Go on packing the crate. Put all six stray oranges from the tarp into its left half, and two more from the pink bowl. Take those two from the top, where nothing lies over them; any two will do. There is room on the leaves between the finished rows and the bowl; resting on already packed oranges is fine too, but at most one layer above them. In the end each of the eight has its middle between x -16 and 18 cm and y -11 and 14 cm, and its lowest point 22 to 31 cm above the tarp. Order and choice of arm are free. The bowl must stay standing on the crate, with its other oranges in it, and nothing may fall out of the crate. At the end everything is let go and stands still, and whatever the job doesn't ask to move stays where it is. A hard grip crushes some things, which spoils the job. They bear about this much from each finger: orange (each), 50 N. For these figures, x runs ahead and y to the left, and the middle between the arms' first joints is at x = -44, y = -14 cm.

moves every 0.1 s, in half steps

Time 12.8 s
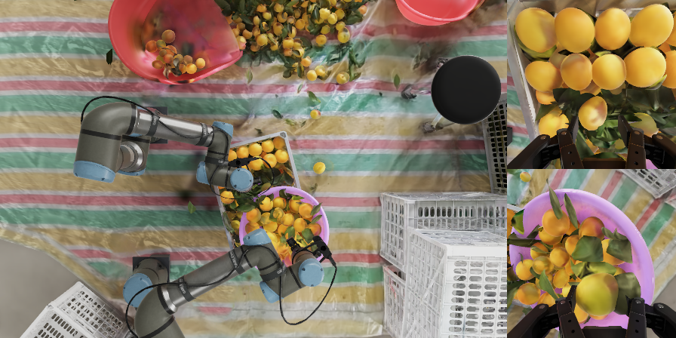C592 R544876159500600500555500417065 L498920217502599489597501523068

R410482599500512500490 L571448616502514498513
R401504609500512500490 L578458625502518498500
R393528616500514500490 L586474635504522498500
R395534616500516498490 L586482635504522498500
R397542614500518500490 L586498635504524500500
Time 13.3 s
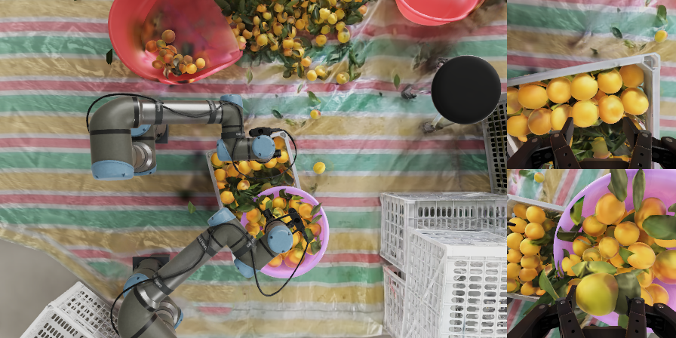C592 R521880184500600499545499411065 L516913246502600490600499508074

R397544614500518500490 L586508635504526500500
R399550614500518500490 L584526635504528500500
R397550614500516498490 L582536633504528498500
R399552612502516500490 L580550629504528498500
R397552612502516500490 L582556627504530498500
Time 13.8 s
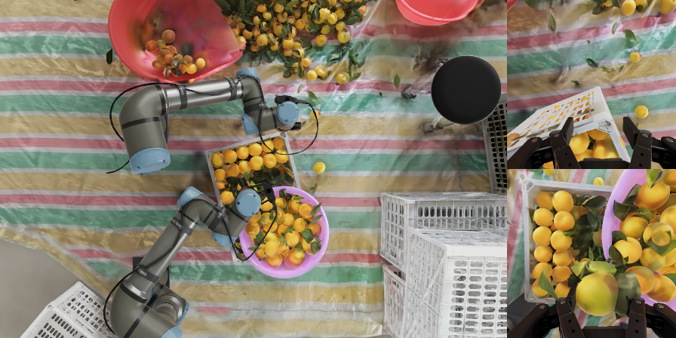C592 R498891210500600500533500405065 L535920276500600493599499486074

R401552609500514500490 L579568623504530498500
R401552609500512500490 L577574622504530498500
R418544592500508500490 L573580618504528498500
R430538577500506500490 L573582616504528500500
R454526551 L573586614504528500500
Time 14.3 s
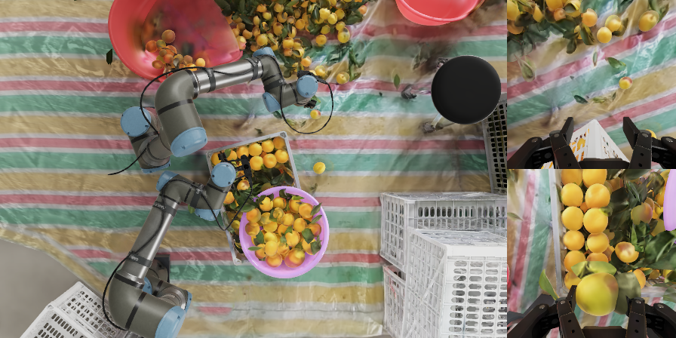C592 R479901231500600500525500403065 L553938304500600496593499463074

R467518534 L573588614504526500500
R487508515 L571590614504524498500
R493504508 L569590614504522498500
L568592610504520498500
L564594603502518500500
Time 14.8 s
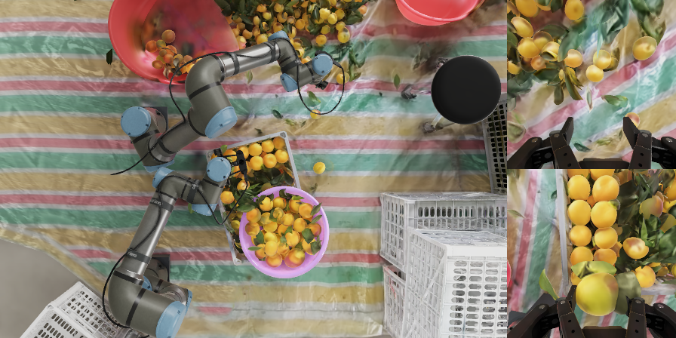C592 R476903234500600499525499403065 L569958329500600499585499447074

L552588582502514500500
L539578565502510500500
L521556536
L512540521
L504520504
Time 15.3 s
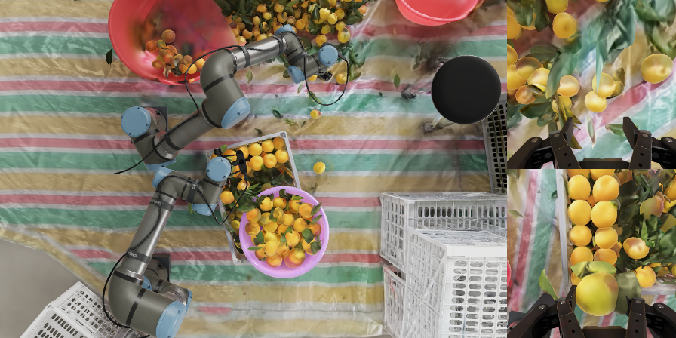C592 R476903234500600499525499403065 L575973340500600500581500442074

L502508504
hold
hold
R500516502 L500516502
R500532502 L500530502
R498558500 L500566502
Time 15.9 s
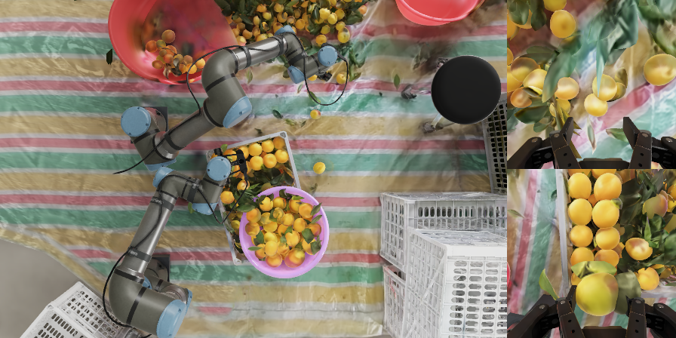C592 R476907234500600500525500403065 L576977341500600500581500442074

R498570500 L500590504500502502500
R498560500 L500592504
R500542498 L500576502
R500520498500500500514 L500550500
R500512498500500500510 L500536500
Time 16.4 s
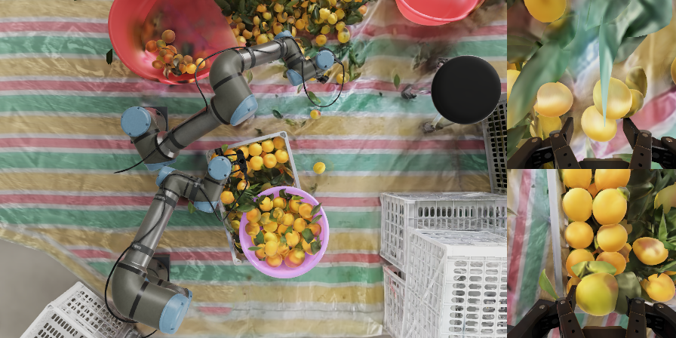C592 R476917234500600500525500403067 L575994341499600500581500441074

R500502498500500500510 L502514500500500500460
R500502498500502500505 L500504500500500500460
L500498500500500500460
L500500500500500500460
L500500500500500500460
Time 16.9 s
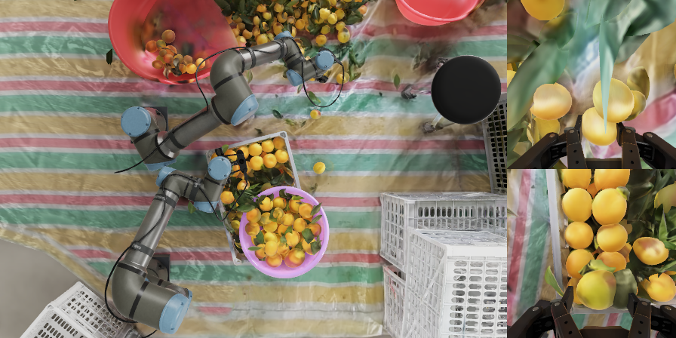C592 R476917234500600500524500403074 L576995341500600500581500441047

L500500500500500500460
L500500500500500500460
R500486498 L500484500500500500460
R500470498 L500468500
R507444491 L498422496
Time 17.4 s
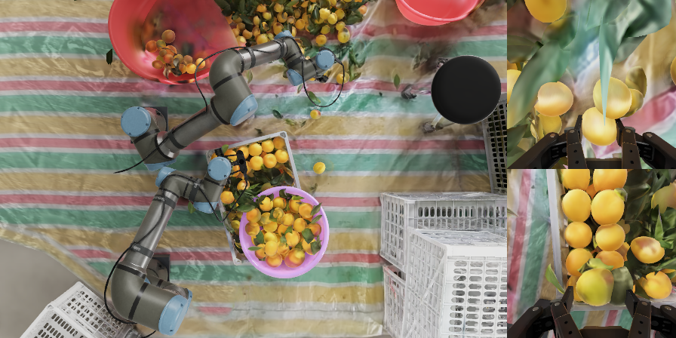C592 R476914234500600500524500403074 L575991341499600499581500441046

R514430481500502500500 L497388490500496500490
R536422445498512502500 L481362462500490500490
R555424414496524504500 L469360437498484500490
R573432387494536504500 L457366412498482500490
R575438384494540504500 L453374404498478500490
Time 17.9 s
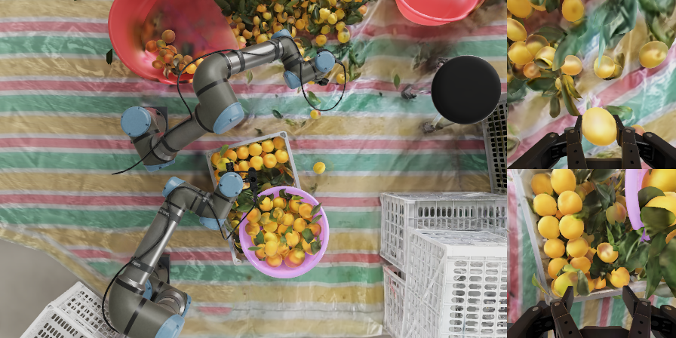C592 R486898217498600496508497400074 L569962329499600498586500450046

R578446378492546503500 L446384393498476500490
R578450376492548505500 L443390389496474500490
R578454376490550505500 L441396385496472500490
R580454376490550505500 L441398383496472500490
R580454376490550505500 L439398383496470500490
